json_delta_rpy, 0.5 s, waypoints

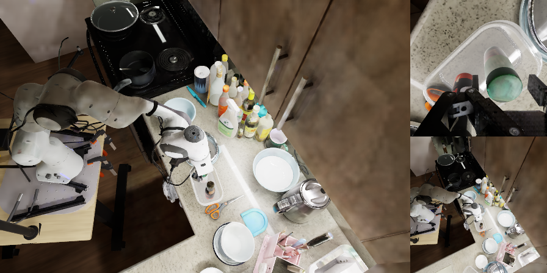R 666 -134 45, 9 -6 -99, 50 87 0, 66. Camera 620 -546 1185, 5 46 -88, 100 -9 2

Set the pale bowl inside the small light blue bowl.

{"arm": {"position": {"x": -3.7, "y": -7.3, "z": 76.6}, "rotation": {"roll": -3.1, "pitch": -1.8, "yaw": -7.9}}}
